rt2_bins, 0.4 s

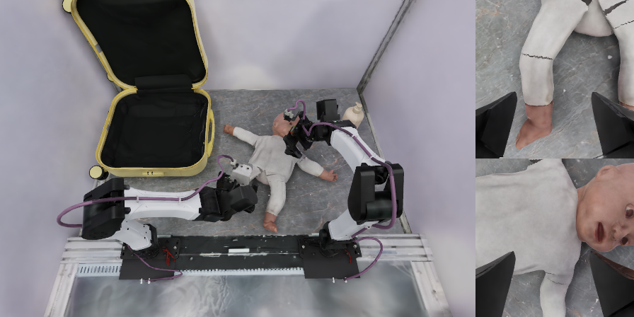R 359 -203 125, 40 60 -69, 84 -54 3, 87. L 174 -2 97, 74 -28 -61, -35 -94 0, 82. Camera -181 -8 937, 50 1 -86, 0 -100 -1

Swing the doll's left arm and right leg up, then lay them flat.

0 104 93 115 136 117 125 1 133 137 118 124 127 129 14
